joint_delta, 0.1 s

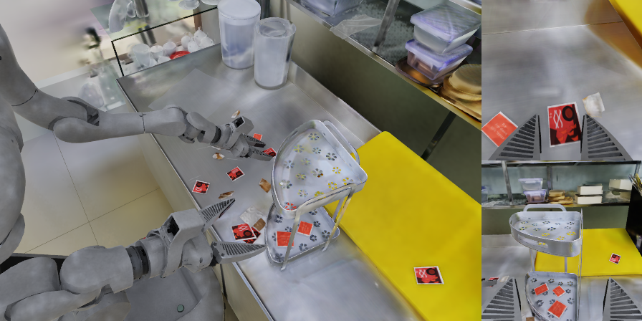R joints -129 4 7 -162 6 -16 6, 330 -258 318, 92 0 -38, -2 -100 -3, 119. L joints 42 6 18 -76 -10 31 3, 652 92 18, 74 -18 -64, -23 -97 0, 59. Camera 126 -553 983, 34 53 -78, 84 -54 0

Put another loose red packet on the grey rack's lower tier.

L498499503504502497497478
